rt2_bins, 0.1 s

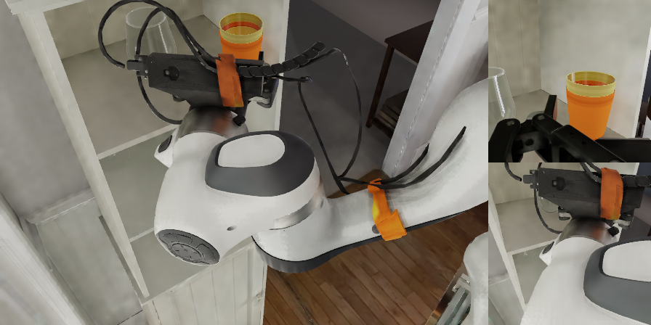R 541 106 603, 58 -81 0, -81 -58 0, 88. Camera 146 513 981, 45 -50 -74, -74 -67 0

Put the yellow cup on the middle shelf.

0 133 121 128 128 128 128 0
